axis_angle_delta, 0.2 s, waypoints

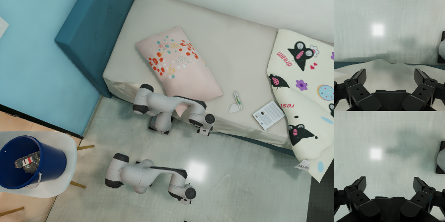R 325 -244 96, -2 -1 -100, -100 -2 2, 85. L 329 251 109, 1 1 -100, -100 -2 -1, 85. Camera 151 -154 1742, -9 27 -96, 95 31 0

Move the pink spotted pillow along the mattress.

left position: -0.2 0.1 2.1; rotation: 0.24 0.17 0.96 1.8; gripper: 6.4
